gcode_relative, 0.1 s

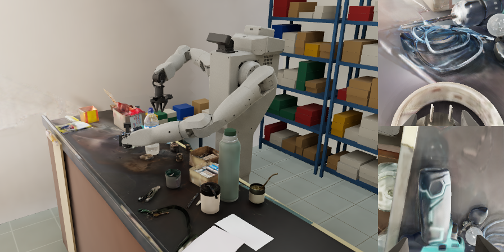R 324 -361 177, 13 20 -97, 96 21 17, 50. L 570 -317 46, -39 -86 -35, -91 41 0, 32. Camera 1366 1490 844, -53 -77 -34, -82 57 0

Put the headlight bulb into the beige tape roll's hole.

T1 G91 G1 X0.0 Y0.0 Z0.0 A0.0 B0.0 C0.0 S50.2
T2 G91 G1 X0.0 Y0.0 Z0.0 A0.0 B0.0 C0.0 S24.8
